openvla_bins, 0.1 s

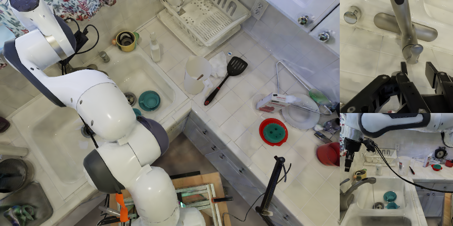R -462 -256 787, -29 8 95, -52 82 -23, 33. Camera 1003, 0 -28 -96

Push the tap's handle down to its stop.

140 133 123 124 134 128 175
